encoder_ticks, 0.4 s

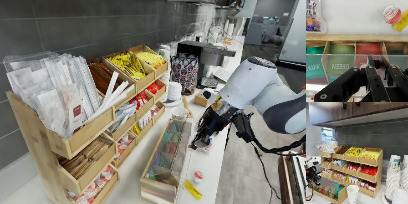R joints 30 -6 -18 -157 -21 172 20, 463 126 128, 35 6 -94, -19 98 -1, 16. Camera 376 625 559, 42 -77 -48, -87 -50 5
2393,1980,1841,259,1811,4009,2277,16

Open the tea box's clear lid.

2453,1951,1814,374,1940,3796,2179,0
